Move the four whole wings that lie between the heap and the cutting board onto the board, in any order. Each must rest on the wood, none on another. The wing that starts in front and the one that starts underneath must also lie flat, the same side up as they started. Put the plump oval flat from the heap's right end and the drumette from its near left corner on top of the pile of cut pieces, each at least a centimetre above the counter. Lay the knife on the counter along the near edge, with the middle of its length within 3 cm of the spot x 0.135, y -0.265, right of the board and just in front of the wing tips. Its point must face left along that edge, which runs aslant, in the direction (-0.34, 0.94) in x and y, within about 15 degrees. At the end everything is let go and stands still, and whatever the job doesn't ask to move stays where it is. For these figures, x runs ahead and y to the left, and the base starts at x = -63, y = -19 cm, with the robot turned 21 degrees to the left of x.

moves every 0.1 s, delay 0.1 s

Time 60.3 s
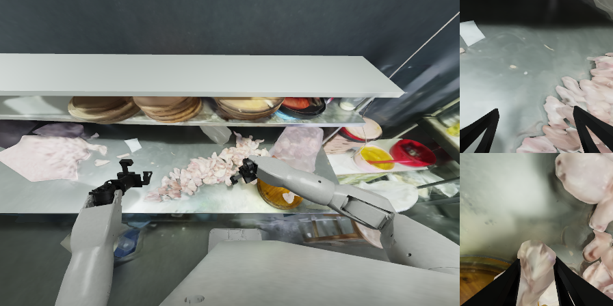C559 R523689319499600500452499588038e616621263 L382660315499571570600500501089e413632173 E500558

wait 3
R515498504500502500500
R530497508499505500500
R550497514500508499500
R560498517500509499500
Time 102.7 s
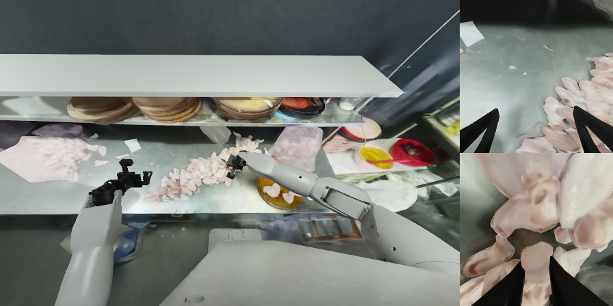C559 R502694346475593527411467530028e603623270 L382660315499571570600500501089e413632173 E500558

R498497500
R499498500
R499498500
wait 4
R499483499
R497466498500502501500
R490453499501503502500
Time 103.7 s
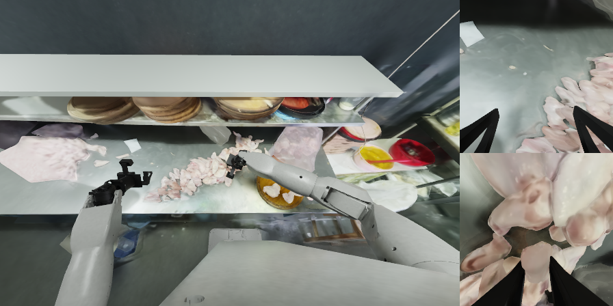C559 R501690345474593527411466530028e603622271 L382660315499571570600500501089e413632173 E500558

R486451500502503502500
R469466495501503503500
R454480493501503504500
R441491490502503505500
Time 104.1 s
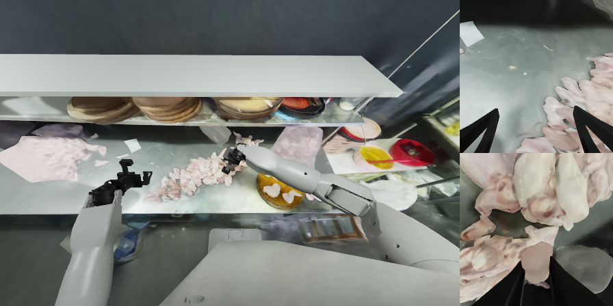C559 R494674346472591532414462534028e601621273 L382660315499571570600500501089e413632173 E500558

R439497488502503504500
R442501490501503504500
R445504490500503504500
R459513491501502503500
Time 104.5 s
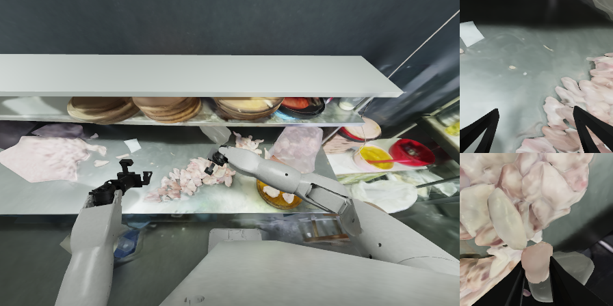C559 R469672344468587537419455537028e585625275 L382660315499571570600500501089e413632173 E500558

R472522493501502503500
R489519494
R501513496
R503504498
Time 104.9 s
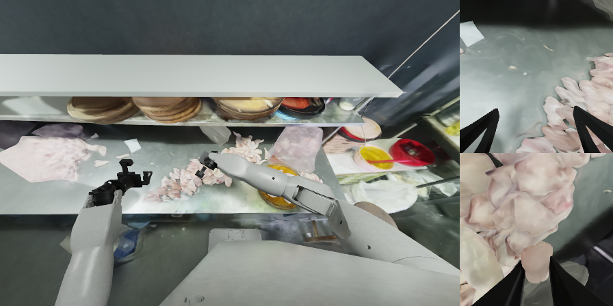C559 R462679341466586537421453538028e577627274 L383660315499571570600500501089e413632173 E500558

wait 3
R501503498
R501506498
R502505498
R501504499
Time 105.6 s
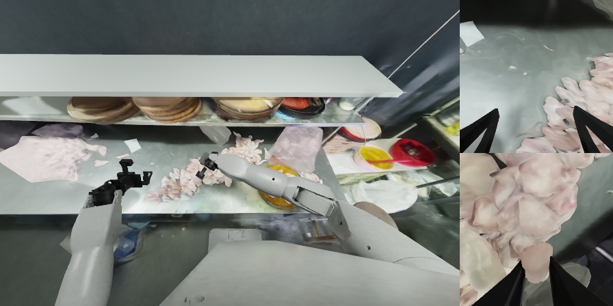C559 R462679342466586538421452538028e577628273 L383660315499571570600500501089e413632173 E500558

R501506499
R501506498
R501506498
R500506498
